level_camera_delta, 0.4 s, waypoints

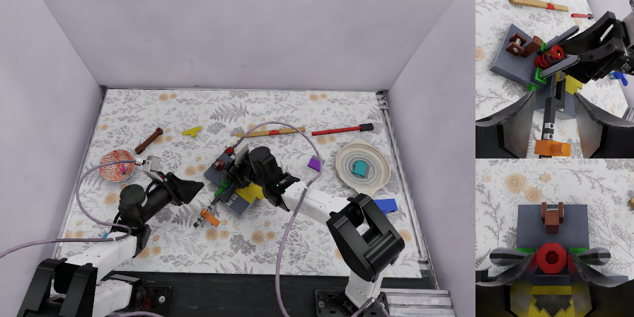R -21 830 384, -68 50 54, 62 0 78, 36. L -131 779 318, 65 19 74, 61 -71 -36, 44. Camera 909, 0 89 46, 100 0 0

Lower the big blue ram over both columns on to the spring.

R501500499499500500499 L500500500500500500502
